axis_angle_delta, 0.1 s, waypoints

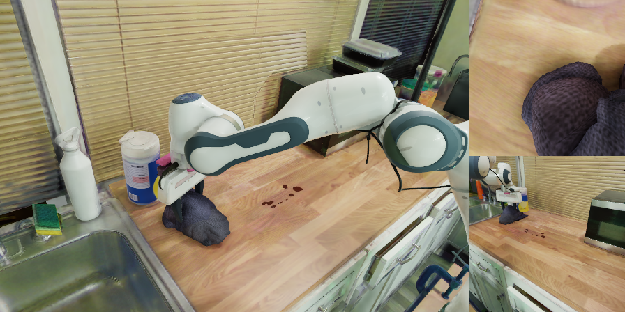R 633 326 53, -3 0 -100, 31 -95 -1, 77. Camera 71 665 674, 63 -55 -55, -62 -78 7

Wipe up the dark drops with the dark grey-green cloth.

position: 0.0 -0.2 -0.4; rotation: 0.11 -0.99 0.00 1.2; gripper: 3.5
